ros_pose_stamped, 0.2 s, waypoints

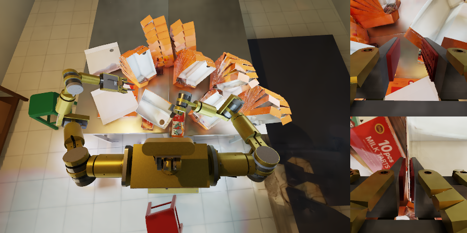R 394 -9 159, 34 11 -93, 40 88 25, 5. L 487 258 345, 25 -59 -77, -95 -1 -30, 27. Camera -14 -15 1218, 32 -1 -95, -1 -100 0
right_pose: {position: {x: 0.3943, y: -0.0094, z: 0.1591}, orientation: {x: 0.227, y: 0.957, z: 0.094, w: 0.156}}
right_gripper: {position: 0.0047}
left_pose: {position: {x: 0.4866, y: 0.2584, z: 0.3447}, orientation: {x: 0.635, y: -0.692, z: 0.322, w: 0.116}}
left_gripper: {position: 0.0266}

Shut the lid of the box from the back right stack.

right_pose: {position: {x: 0.3516, y: 0.0204, z: 0.1370}, orientation: {x: 0.351, y: 0.924, z: 0.142, w: 0.052}}
right_gripper: {position: 0.0033}
left_pose: {position: {x: 0.4893, y: 0.2591, z: 0.3468}, orientation: {x: 0.635, y: -0.690, z: 0.327, w: 0.116}}
left_gripper: {position: 0.0276}
